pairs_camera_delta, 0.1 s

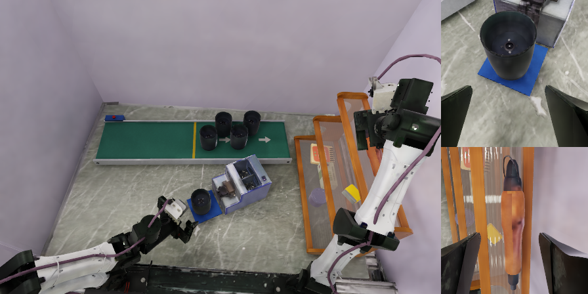R 436 -19 751, 28 -7 96, 95 -14 -28, 70. L -117 228 923, 62 -41 67, 75 56 -35, 89. Camera 985, 2 -54 -84

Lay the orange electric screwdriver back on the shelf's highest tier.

R: position x=-1 y=+2 z=-5 rotation rx=+0.1 ry=+0.3 rz=+0.2 grip=+1 | L: position x=+0 y=+0 z=+0 grip=+1
